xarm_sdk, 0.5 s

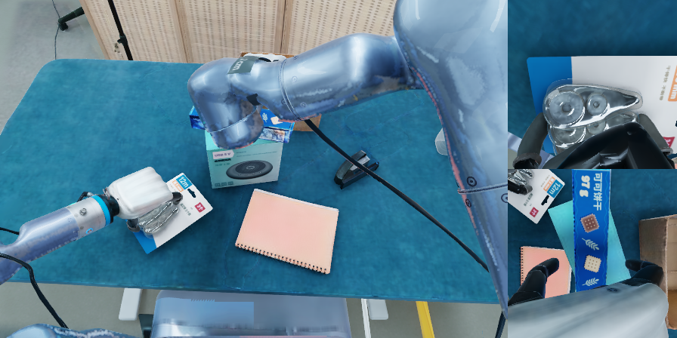R 467 31 229, 2 18 -98, 99 -13 0, 79, tips 10 81 130, 3 145 142, -8 83 87, -26 81 81, -40 82 67. L 306 221 52, -12 -11 -99, 68 -73 -1, 82, tips 19 83 125, 32 152 135, 33 87 88, 41 86 64, 54 83 51. Camera 0 0 697, 56 2 -83, 6 -100 1
right.set_servo_cartesian([467.5, 30.9, 229.1, 179.9, -10.2, 82.4])
right.set_gripper_position(639)
right.move_thumb(9.7, 81.0, 129.8)
right.move_index(3.3, 145.3, 142.2)
right.move_middle(-8.4, 82.6, 87.1)
right.move_ring(-25.8, 81.1, 81.4)
right.move_little(-40.4, 82.0, 66.6)
left.set_servo_cartesian([305.9, 220.7, 52.4, -179.6, 9.4, 43.0])
left.set_gripper_position(680)
left.move_thumb(19.1, 82.5, 125.4)
left.move_index(32.2, 151.7, 134.8)
left.move_middle(33.3, 86.9, 87.7)
left.move_ring(40.6, 85.6, 63.9)
left.move_little(54.0, 82.5, 51.5)

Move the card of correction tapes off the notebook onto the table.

right.set_servo_cartesian([468.7, 30.2, 229.7, 180.0, -10.2, 82.1])
right.set_gripper_position(619)
left.set_servo_cartesian([333.3, 230.7, 32.5, -180.1, 9.8, 48.9])
left.set_gripper_position(316)
left.move_thumb(19.1, 81.9, 125.8)
left.move_index(32.3, 151.2, 134.9)
